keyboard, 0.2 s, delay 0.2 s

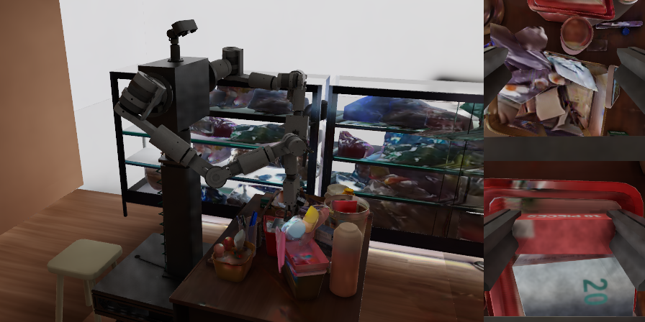R 197 827 1524, 7 100 -2, -37 0 -93, 60. L 212 642 1704, -8 95 -30, -96 1 27, 73. Camera 947, 0 34 94, 100 0 0

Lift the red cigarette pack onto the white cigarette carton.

R> a1 r8 x2
